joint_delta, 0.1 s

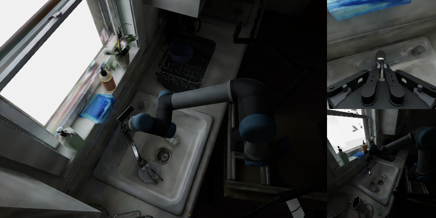R joints -183 -70 99 -145 -106 28, 685 30 204, 41 -29 -87, -58 -82 0, 6. Camera 450 453 1249, 5 -45 -89, -100 -6 -2

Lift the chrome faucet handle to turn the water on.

R530444554509489524540
